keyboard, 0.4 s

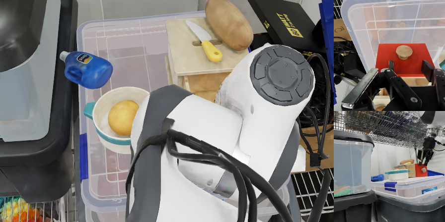R 100 667 496, -6 88 47, -99 -1 -12, 55. Camera 1009, 0 79 61, 100 0 0

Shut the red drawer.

> a5 w37 x1
